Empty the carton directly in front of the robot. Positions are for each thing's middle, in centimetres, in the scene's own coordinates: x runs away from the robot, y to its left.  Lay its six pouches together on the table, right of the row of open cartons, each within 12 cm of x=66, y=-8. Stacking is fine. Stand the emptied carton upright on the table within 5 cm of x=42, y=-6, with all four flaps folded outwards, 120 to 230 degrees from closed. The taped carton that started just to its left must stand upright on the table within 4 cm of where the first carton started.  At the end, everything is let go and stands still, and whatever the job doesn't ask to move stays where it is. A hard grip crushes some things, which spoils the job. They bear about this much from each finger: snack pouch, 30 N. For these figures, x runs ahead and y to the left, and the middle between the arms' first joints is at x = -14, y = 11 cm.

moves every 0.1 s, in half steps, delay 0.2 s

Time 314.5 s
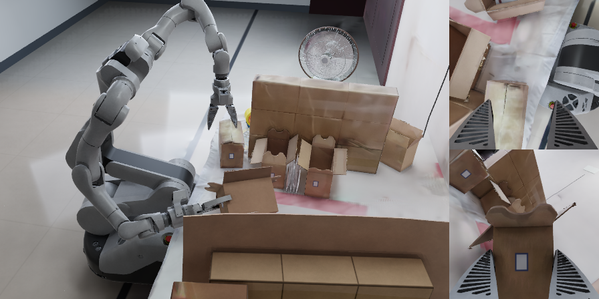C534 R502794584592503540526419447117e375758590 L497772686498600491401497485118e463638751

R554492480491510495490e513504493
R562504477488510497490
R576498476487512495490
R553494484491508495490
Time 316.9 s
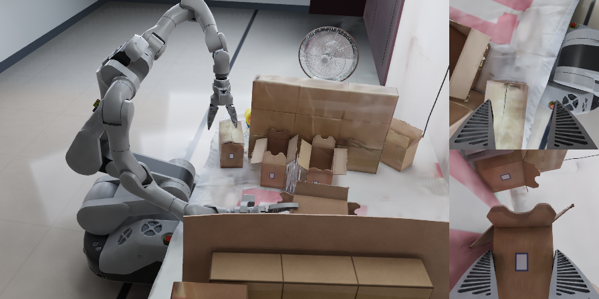C534 R570797567600505503505402481116e419762596 L497772686498600491401497485118e463638751

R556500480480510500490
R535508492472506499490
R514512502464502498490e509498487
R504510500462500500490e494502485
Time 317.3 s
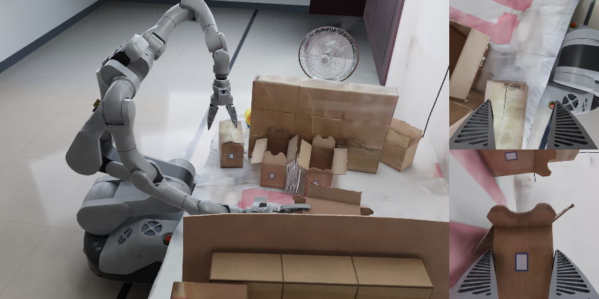C534 R581799565600506497506400494116e428760595 L497772686498600491401497485118e463638751

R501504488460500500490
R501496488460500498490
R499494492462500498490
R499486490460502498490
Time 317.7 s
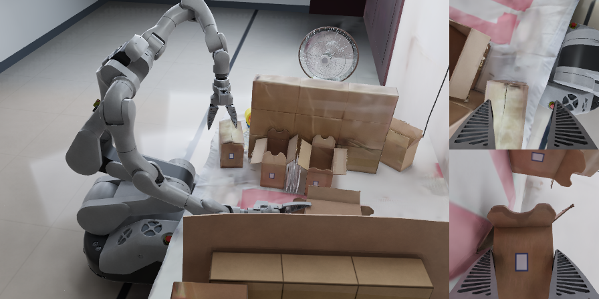C534 R582801567600505497506402521116e428760593 L497772686498600491401497485118e463638751

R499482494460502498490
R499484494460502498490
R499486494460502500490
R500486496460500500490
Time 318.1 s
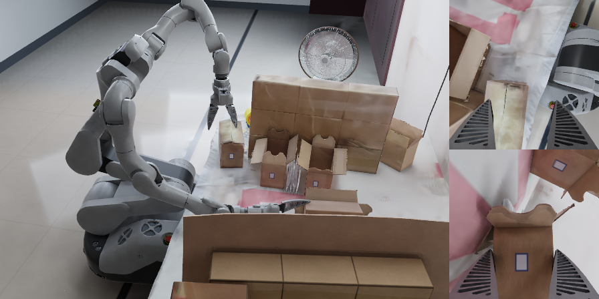C534 R582800567600504497505412547116e426760592 L497772686498600491401497485118e463638751

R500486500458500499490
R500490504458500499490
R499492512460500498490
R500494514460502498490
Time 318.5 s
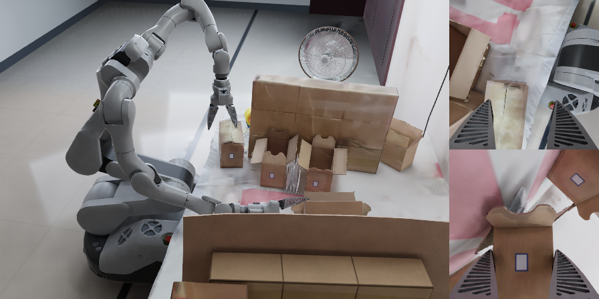C534 R582798568600503497505430571116e424761591 L497772686498600491401497485118e463638751

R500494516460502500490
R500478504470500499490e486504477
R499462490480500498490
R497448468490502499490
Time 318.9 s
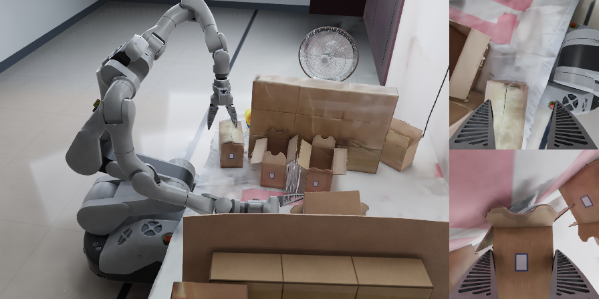C534 R582798573600503497504452587116e422761590 L497772686498600491401497485118e463638751

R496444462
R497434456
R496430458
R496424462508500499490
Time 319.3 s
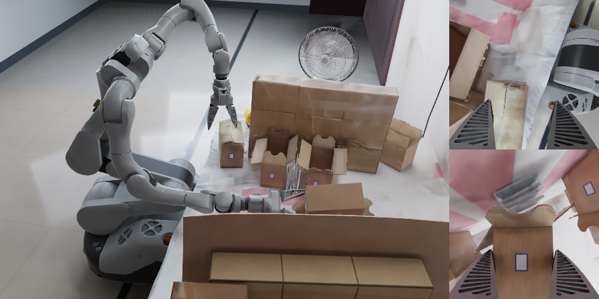C534 R583784566600502496504457590116e418762583 L497772686498600491401497485118e463638751

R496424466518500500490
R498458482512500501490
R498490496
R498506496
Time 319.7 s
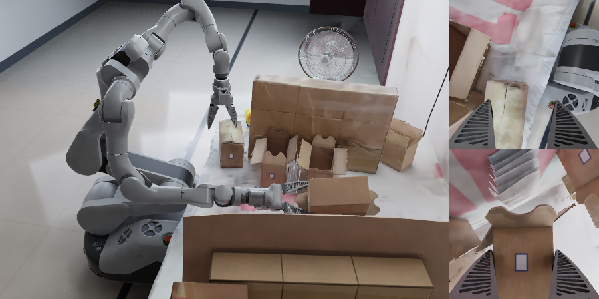C534 R582771561600502496504450587116e416761578 L497772686498600491401497485118e463638751

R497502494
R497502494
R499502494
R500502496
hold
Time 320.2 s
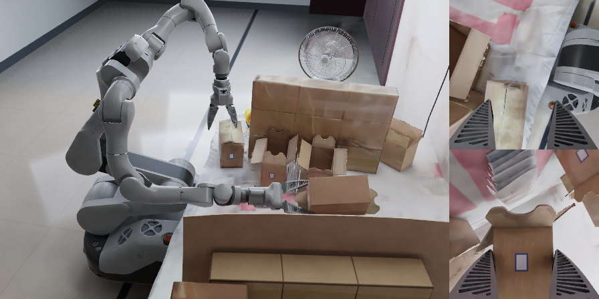C534 R582771560600502497504450586116e416761577 L497772686498600491401497485118e463638751

hold
R500500498532502499490
R500500498564504499490
R499506510588502499490
R500502514602502497490
R502502516606502497490 Le495484490
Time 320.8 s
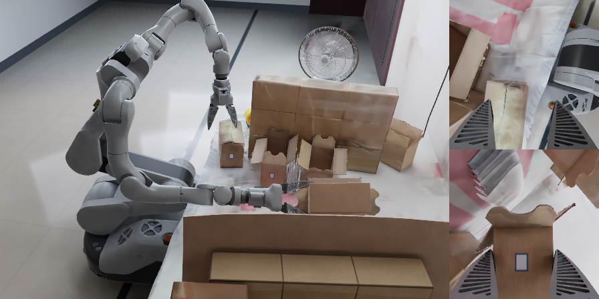C534 R582771559600503495506425566116e417762582 L497772686498600491401497485118e463638751

R504502516608502498490 Le495480488
R504498516608502496490e525494550 L506494497
R504496518606502495490e525490550
R503500508602502497490
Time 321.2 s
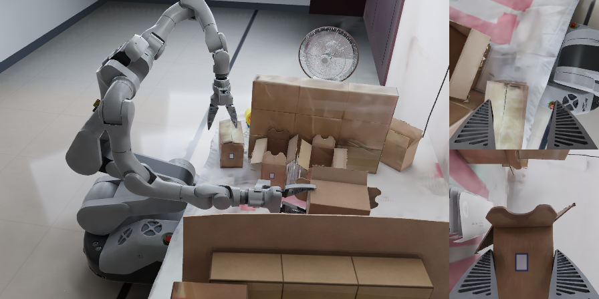C534 R582771560600505495505400493116e421761593 L497772686498600491401497485118e462636750

R505496513600502497490
R479494526568498499490
R451498533538494500490e452508517 Le495486490
R444504526522494502490e438516499 Le495484490
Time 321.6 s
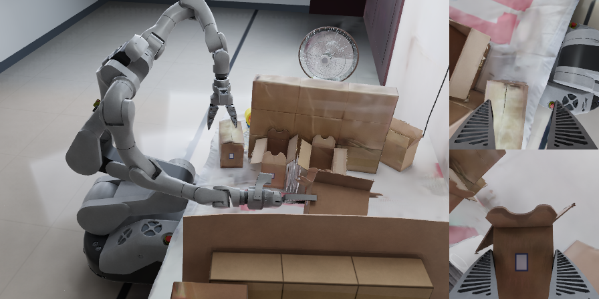C534 R581770562600506498503429429116e425759603 L497772687498600492401497485118e462636750

R440514523519494506490 L506498497
R435510527525492503490
R440508525522494502490e440506502
R440510527523494504490e433506495
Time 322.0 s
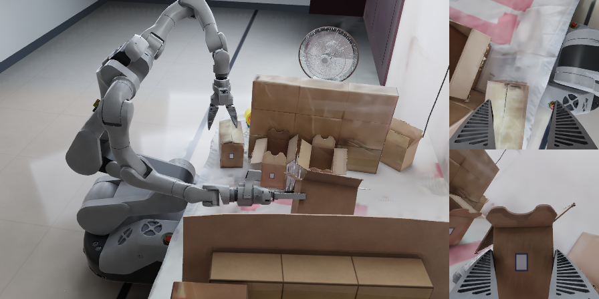C534 R570769567600507504507445417116e415761606 L498772686498600492401497485118e462634749

R435512527525492505490
R440512527521492504490
R438512525523494504490
R435510527525492503490e431496495
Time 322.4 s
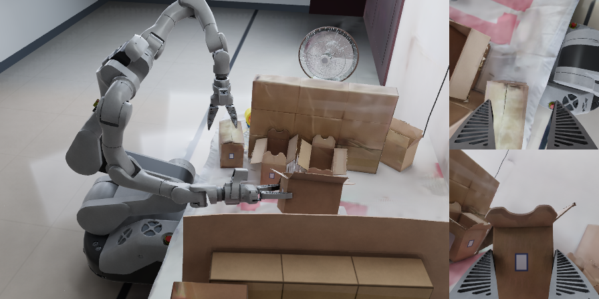C534 R558769573599506511512460409116e403762607 L497772686498600491401497485118e462634748

R440512525523494504490e432498485
R440516525521494506490
R435510529525492503490 Le496490496
R440508527523494504490 Le496490496
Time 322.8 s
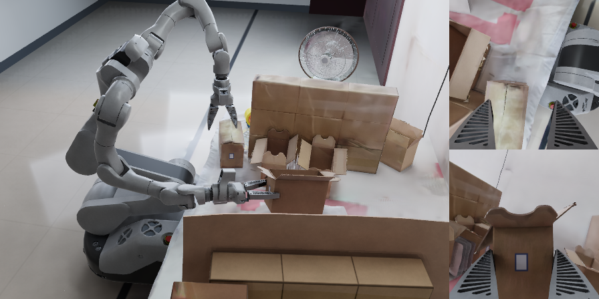C534 R544770578598505518518478404116e391760607 L497772686498600491401497485118e462634748

R444522522521494504490e445488492
R442534524522494502490e446490484
R448540524516494502490
R469552515510496503490
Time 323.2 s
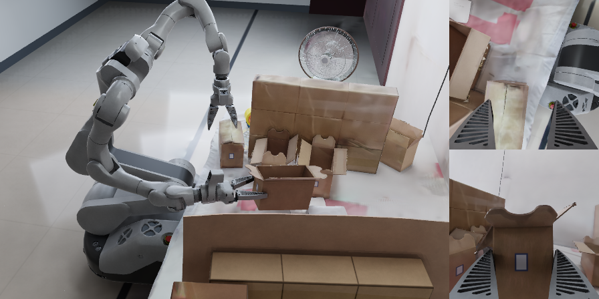C534 R534772582597503522523493403116e383759608 L497772686498600491401497485118e462633748

R487566507
R494562505
R500556502e516510480 L508500521500502500500
R502562502e524512475 L519500542500504500500
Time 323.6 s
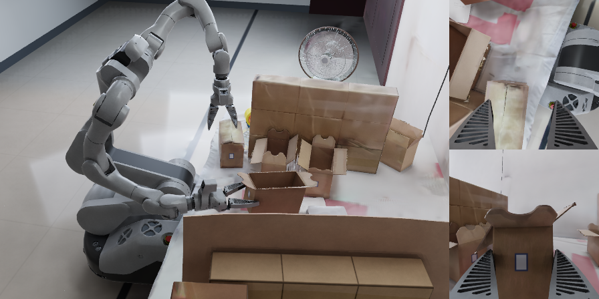C534 R528784585597503525525500403116e379758607 L497772686498600491401497485118e462633748

R504558500 L522496540498504498500
R506542501 L527494543498506498500
R506532503 L532494553498508500500
R504518504 L524494532
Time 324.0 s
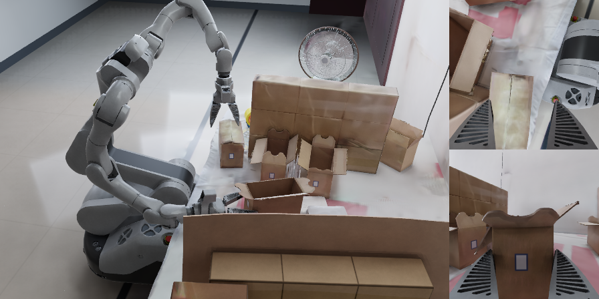C534 R527797584597503525525500403116e383760604 L501772696497600492401496488118e458635753

R502508504 L524494532498504498500e481524530
R502506504 L523498546500506498500e478532535
R502506504 L518498534
R502502504500498500514 L511496511
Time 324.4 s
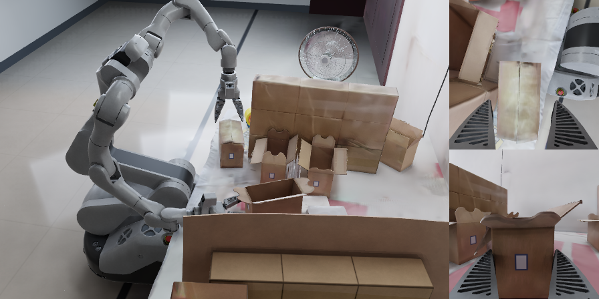C534 R527799585597503524525500403115e386760603 L506772704497600492400497492118e454638757

R502498504500498500505 L504496502
R504498502500500500505
hold
hold
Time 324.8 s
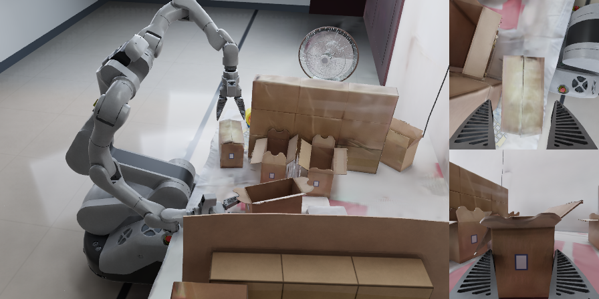C534 R527800585597503525525500403117e386761603 L508772707498600491400497493118e452640759

hold
hold
R500486502
R500474502
R496474502 Le501518510
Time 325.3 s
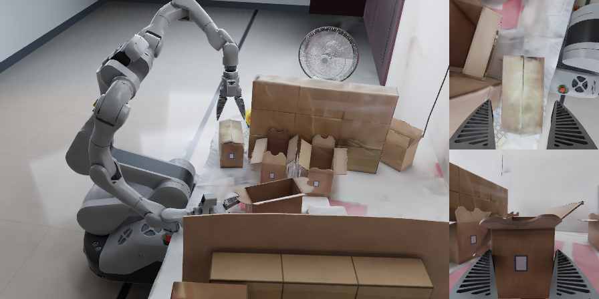C534 R528799585597502525525500403119e386760603 L508772707498600491400497493118e452640760

R496486502 Le499522512
R496490502 L494504499
R496490502 L500502500
R496490502
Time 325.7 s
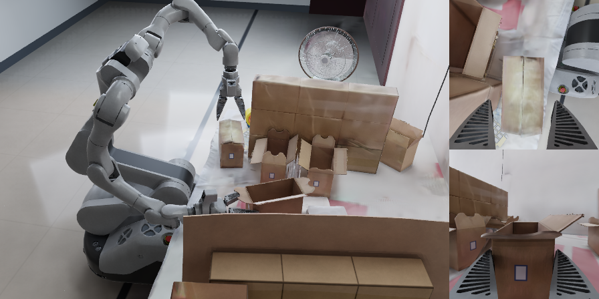C534 R528794585597502525525500403119e384760604 L508772707498600491400497493118e452642761

R496492502
R496492502
R496494502
R496494500 Le499514508
